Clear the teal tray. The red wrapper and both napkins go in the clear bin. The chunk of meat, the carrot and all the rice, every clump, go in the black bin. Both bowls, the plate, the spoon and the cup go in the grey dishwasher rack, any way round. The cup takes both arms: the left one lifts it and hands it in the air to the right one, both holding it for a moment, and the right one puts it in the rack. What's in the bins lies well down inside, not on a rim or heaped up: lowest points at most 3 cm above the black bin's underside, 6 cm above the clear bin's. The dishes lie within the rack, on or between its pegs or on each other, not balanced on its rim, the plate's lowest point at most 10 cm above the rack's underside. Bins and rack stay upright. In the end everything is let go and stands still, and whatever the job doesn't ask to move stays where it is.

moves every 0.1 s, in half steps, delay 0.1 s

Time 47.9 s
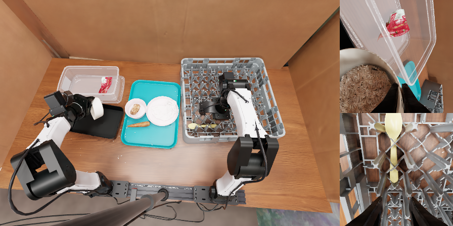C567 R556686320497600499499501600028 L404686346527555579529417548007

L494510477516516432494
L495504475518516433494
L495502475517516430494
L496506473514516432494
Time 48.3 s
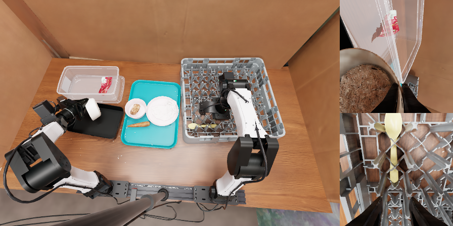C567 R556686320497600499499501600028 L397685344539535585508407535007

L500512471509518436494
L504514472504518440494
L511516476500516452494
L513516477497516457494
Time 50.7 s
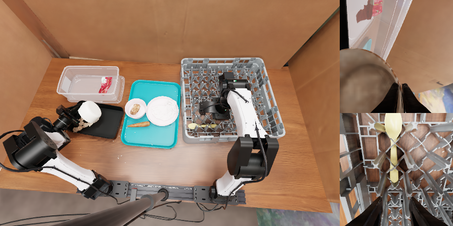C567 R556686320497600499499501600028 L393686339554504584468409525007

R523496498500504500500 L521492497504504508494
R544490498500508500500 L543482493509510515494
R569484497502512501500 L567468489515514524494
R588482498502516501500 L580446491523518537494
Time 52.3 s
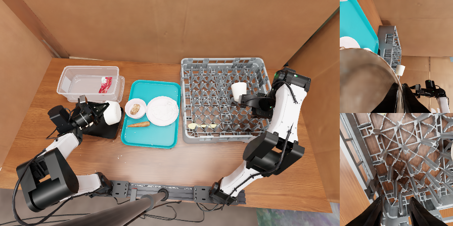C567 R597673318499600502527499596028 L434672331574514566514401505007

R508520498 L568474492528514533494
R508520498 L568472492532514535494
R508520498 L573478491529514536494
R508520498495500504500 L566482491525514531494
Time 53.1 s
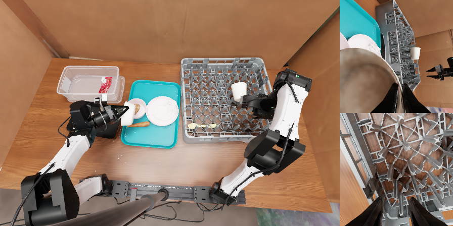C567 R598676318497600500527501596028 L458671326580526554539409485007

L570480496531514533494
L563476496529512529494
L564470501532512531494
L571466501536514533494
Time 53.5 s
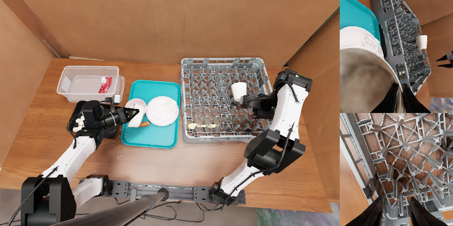C567 R598676318497600500527501596028 L468674323581534549549416477007

L562460505535514528494
L563460506536512529494
L572462504535514530494
L564464504533512526494
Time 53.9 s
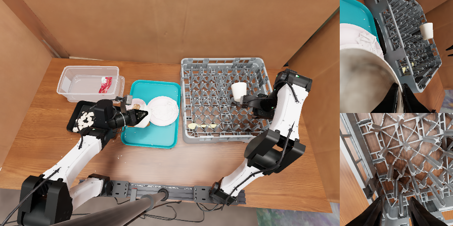C567 R598676318497600500527501596028 L480674320580541544557426464007

L565466507535512528494
L572474507533514529494
L565476507528512526494
L567474508530512527494
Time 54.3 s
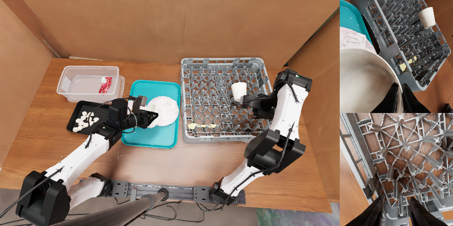C567 R598676318497600500527501596028 L491674318579547540562438451007

L573472505532514528494
L566470505530514524494
L569470505531514525494
L576472505533514526494
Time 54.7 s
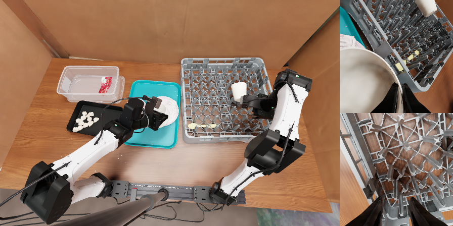C567 R598676318497600500527501596028 L501675316575554538565450442007

L569470505529514521494
L570472503530514524494
L575472502531514525494
L571468501529514521494
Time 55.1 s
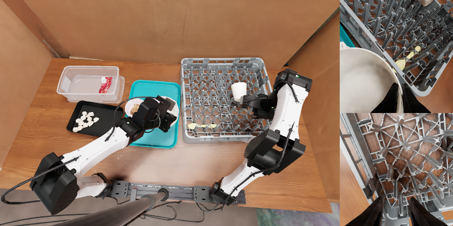C567 R598676318497600500527501596028 L512676315571561535565464433007

L573474502531516523494
L577478503531516525494
L569478500529514521494
L572484497529516521494
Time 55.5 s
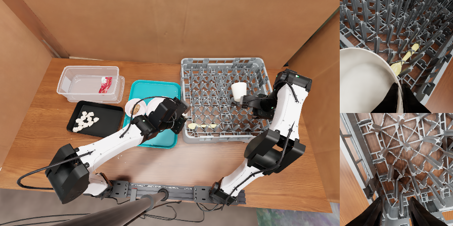C567 R598676318497600500527501596028 L524678313566567534561478424007

L578486499531516523494
L582488499531518523494
L583496495530518524494
L584496496528518526494
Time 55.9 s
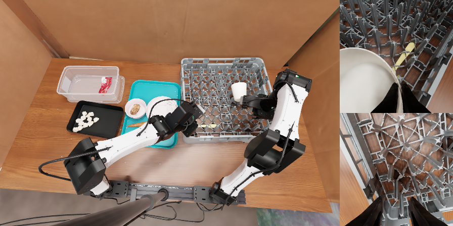C567 R598676318497600500527501596028 L535682311560572534556492417007

L583496495530518524494
L574496496529518521494
L559496498527516518494
L549494499523514515494
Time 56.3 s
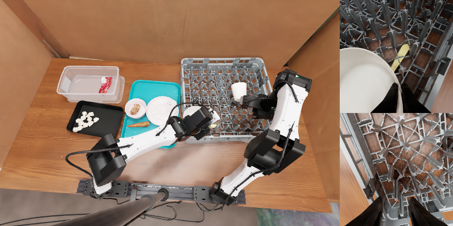C567 R598676318497600500527501596028 L545687309554577534548506412007

L539488499521510512494
L532488499517508507494
L526490498515506503494
L523494498512504500494
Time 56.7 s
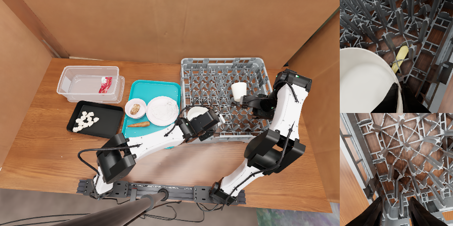C567 R598676318497600500527501596028 L548689310551578537545512411007

L523498498510504499494
L520502494509504501494
L520508492506504502494
L518512490505504503494
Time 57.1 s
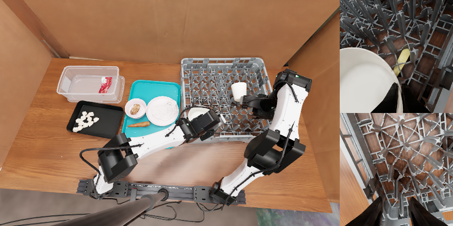C567 R598676318497600500527501596028 L549689311552576539545514412007

L517510489505506503494
L515510488505506503494
L513510487502506504494
L512510486502504504494
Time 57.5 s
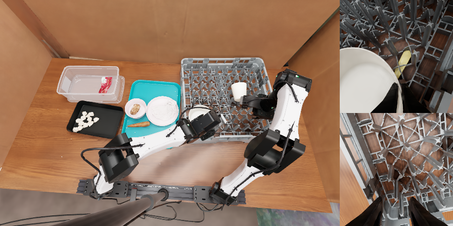C567 R598676318497600500527501596028 L550689311552576540546515412007

L512508486502504504494
L512508486502504504494
L510508488502504504494
L509508489
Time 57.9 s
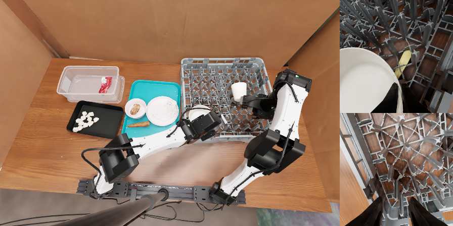C567 R598676318497600500527501596028 L550690311551576541545518412007

L508506491
L506506492
L504506493
L501506496
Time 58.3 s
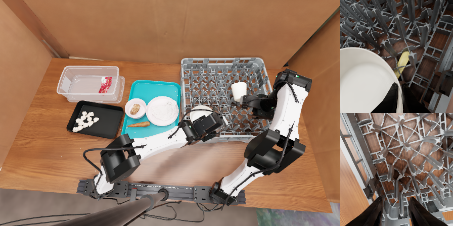C567 R598676318497600500527501596028 L551690310551575541544519412007

L501504496
L501504496
L501506496
L501504496
L501504496
L501504496
L499504497
L499504497
L499504497
L499504497
L499504497497500501540
L498506499497500501540
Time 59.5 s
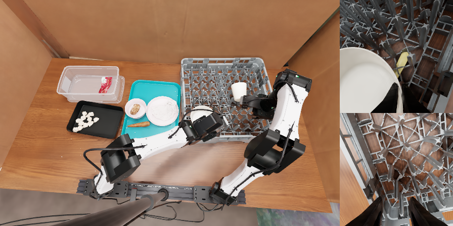C567 R598676318497600500527501596028 L552691309551577539543516411021

L497496505503498499527
L496472517508496496500
L495438516509496497500
L496410514508496496500
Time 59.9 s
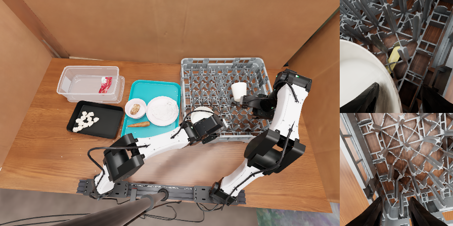C567 R598676318497600500527501596028 L551695308550579536542515410048

L492374519509498494500
L497340527510498488500
L503352528514498483508
L482380541512504479508
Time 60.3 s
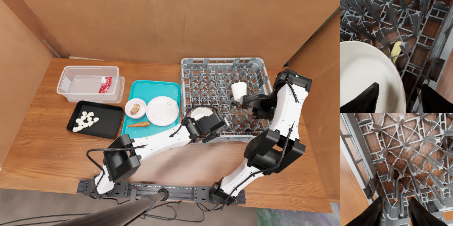C567 R598676318497600500527501596028 L551685307546582534541515410052

L450418553507510486500
L425444566501514491500
L435458555503512495500
L437466545502516497507
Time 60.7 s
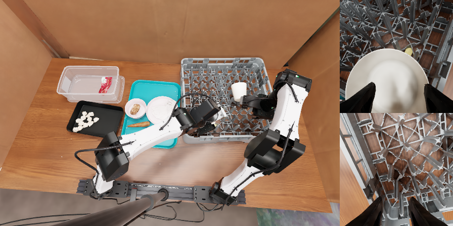C567 R598676318497600500527501596028 L543679316551580531540510409055

L431472539501518498507
L423472540501522496500
L435466541503516495500
L436466539503518495508
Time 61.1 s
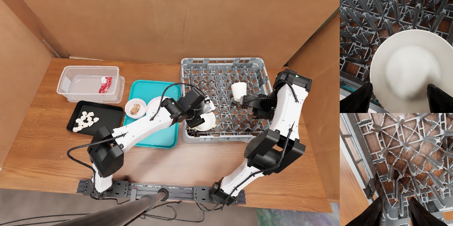C567 R598676318497600500527501596028 L533681323552582524534506406062

L434468538503520495508
L426470543503522495500
L439468539506518494500
L447482537507518493507
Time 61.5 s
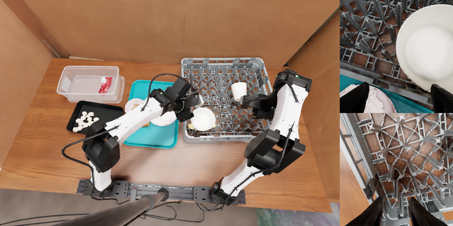C567 R598676318497600500527501596028 L523682329553583517528501404070

L452500533506520494508
L442520536503520495500
L449524531501516498500
L448544528500516500507
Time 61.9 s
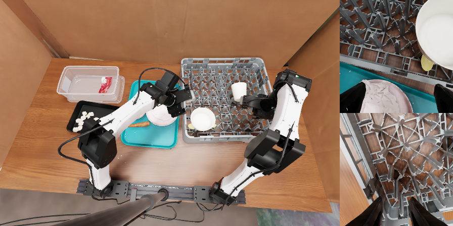C567 R598676318497600500527501596028 L516683334557581514522501402077

L449558526497516501507
L444566530496516502500
L451554530499514502500
L462548521500512500500
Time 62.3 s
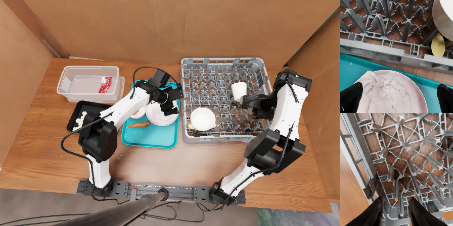C567 R598676318497600500527501596028 L509692338557582508517497401084

L471542515503512499500
L475542512501510498500
L477538513502508501500
L479534510
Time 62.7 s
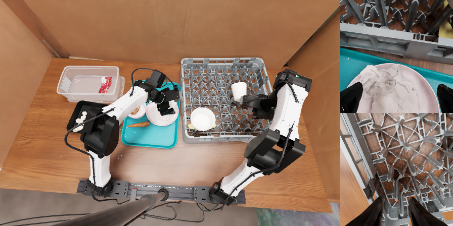C567 R598676318497600500527501596028 L506697339557582504513496401084

L485530509
L486528507
L486528507
L483528508
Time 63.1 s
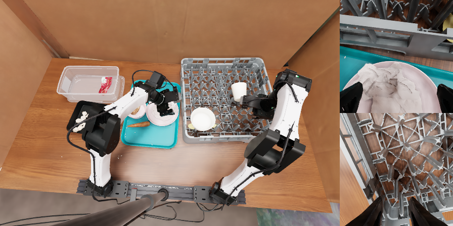C567 R598676318497600500527501596028 L506700339557582504512497401084

L485528509
L483526508
L484520506
L484514506
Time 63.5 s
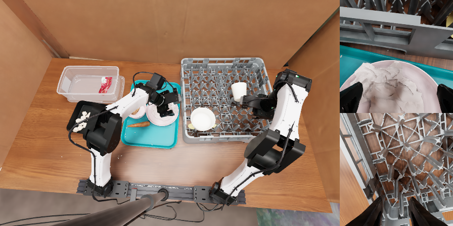C567 R598676318497600500527501596028 L506703339557582504511496401084

L485510509
L485510509
L485510509
L487508506
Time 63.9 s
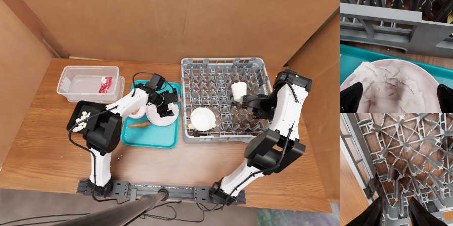C567 R598676318497600500527501596028 L505704340557582504511497401084

L493506503
hold
hold
hold
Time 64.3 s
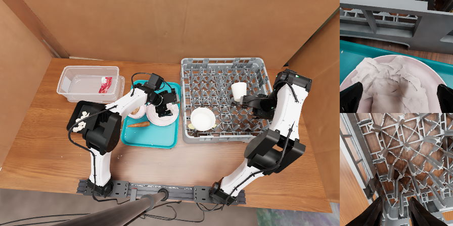C567 R598676318497600500527501596028 L504704340557582504511498401084

L500524500500506500505
L502548501500512500505
L498560499498510499500
L497556498498506499500
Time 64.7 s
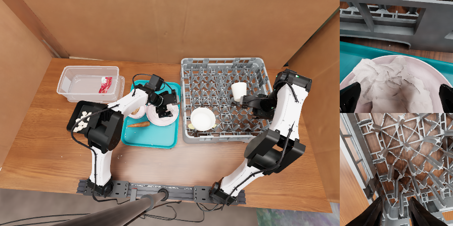C567 R598676318497600500527501596028 L504711341558582502507497400088

L499536497
L501524498
L501518498
L501516498
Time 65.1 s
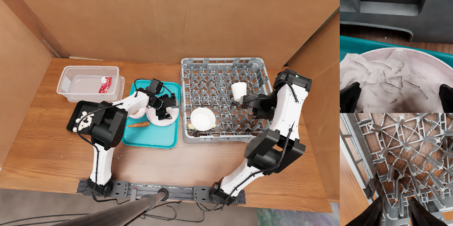C567 R598676318497600500526501596028 L504716340558581502506498400088

L501510498
L498508499
L499508497
L499508497
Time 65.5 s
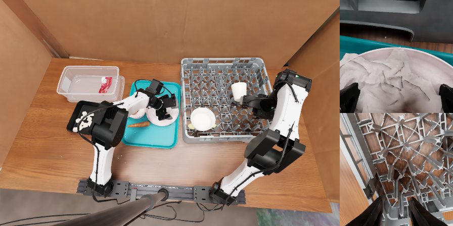C567 R598676318497600500526501596028 L504717341559581502506498400088

L498508496
L498508496
L497508498
L497508498
L497510498498500503460
L497510498498500503460
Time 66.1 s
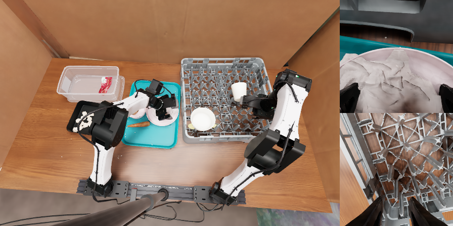C567 R598676318497600500526501596028 L504717341559580501505498400081

L497510498498498503460
L497510498498498503460
L496510499498498503460
L496510499
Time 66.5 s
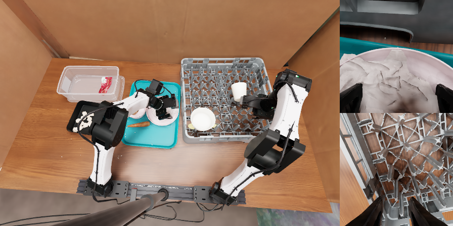C567 R598676318497600500526501596028 L504717341559580501505498400081

L497508498
L497508501
L496504499
L497498501
L497478501
L499456502
L499412504
L502370508
L508330520513498494490
